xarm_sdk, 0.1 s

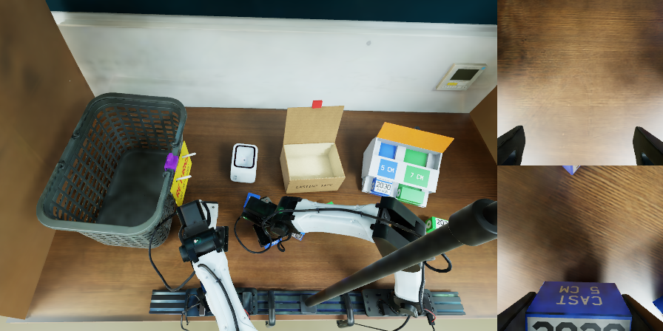R 199 109 47, 20 5 -98, 43 -90 4, 57. L 166 294 104, 42 1 -91, 2 -100 0, 75. Camera -119 211 940, 54 -3 -84, 0 -100 4
right.set_servo_cartesian([199.0, 109.5, 46.6, 177.4, -11.9, 26.2])
right.set_gripper_position(488)
left.set_servo_cartesian([166.1, 294.3, 103.6, -179.8, -24.8, 1.2])
left.set_gripper_position(644)

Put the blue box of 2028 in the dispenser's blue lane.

right.set_servo_cartesian([203.0, 119.3, 72.6, 179.9, -14.8, 25.7])
right.set_gripper_position(440)
left.set_servo_cartesian([166.1, 294.2, 103.6, -179.8, -24.9, 1.2])
left.set_gripper_position(645)
